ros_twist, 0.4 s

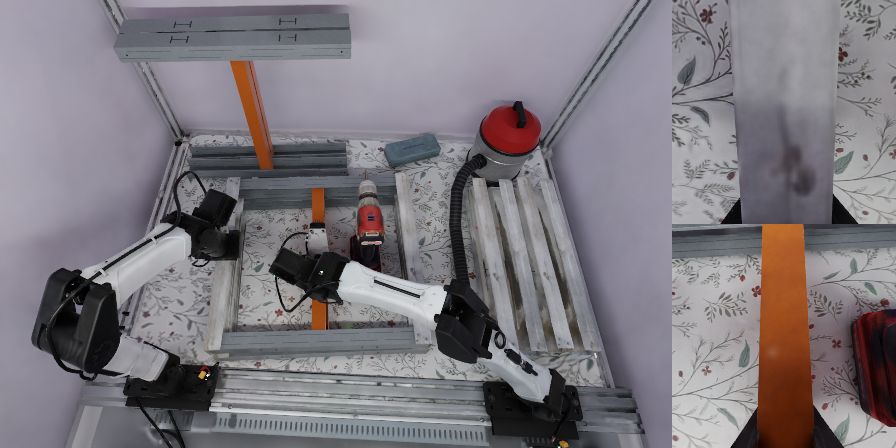R 279 84 81, 61 8 -79, 9 -100 -3, 30. L 304 313 76, 29 1 -96, 7 -100 1, 34. Camera -99 15 955, 49 3 -87, 5 -100 -1

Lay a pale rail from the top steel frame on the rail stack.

right_twist: {linear: {x: 0.000, y: 0.000, z: 0.001}, angular: {x: 0.00, y: 0.00, z: 0.00}}
right_gripper: {position: 0.009}
left_twist: {linear: {x: -0.020, y: 0.043, z: 0.001}, angular: {x: 0.34, y: 0.04, z: 0.02}}
left_gripper: {position: 0.010}
